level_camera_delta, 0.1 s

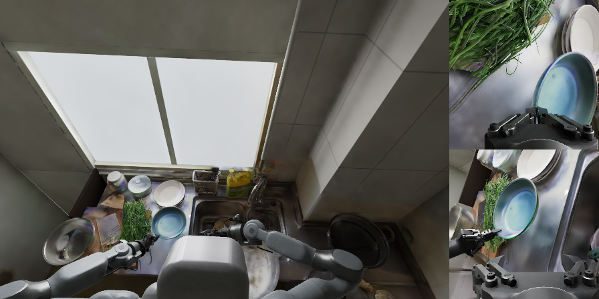R -67 1125 437, -76 62 17, 64 71 29, 89. L -321 1210 462, 28 75 60, 34 -66 67, 5. Camera 1542, 2 73 68, 100 -3 0

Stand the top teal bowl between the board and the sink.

R500500500500500500501 L507528464499500499495
